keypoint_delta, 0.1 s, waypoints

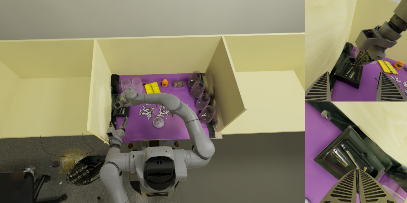R -242 1293 640, -24 94 25, -63 -35 69, 4. L -250 1195 459, -5 39 92, 94 -30 18, 119. Camera 1352, 0 89 46, 100 0 0

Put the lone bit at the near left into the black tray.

R488518506496498502502501495
